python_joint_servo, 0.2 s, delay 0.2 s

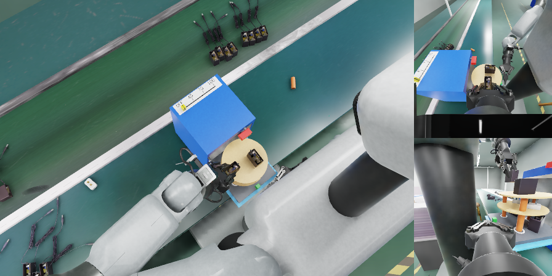R joints -106 46 9 104 6 32 -39, 89 -6 89, 13 96 -24, 99 -13 0, 0. L joints -56 -22 121 -142 -54 24 11, 198 61 241, 2 -62 -78, -100 -5 2, 26. Camera 89 247 1242, 22 -18 -96, -58 -81 1
right.servo_j([-1.842, 0.800, 0.159, 1.822, 0.098, 0.552, -0.687])
right.gripper.move(0.000)
left.servo_j([-0.980, -0.390, 2.111, -2.475, -0.950, 0.412, 0.200])
left.gripper.move(0.026)

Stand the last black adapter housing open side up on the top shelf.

right.servo_j([-1.838, 0.805, 0.157, 1.822, 0.093, 0.547, -0.690])
left.servo_j([-0.874, -0.517, 2.035, -2.448, -0.988, 0.361, 0.112])
left.gripper.move(0.015)
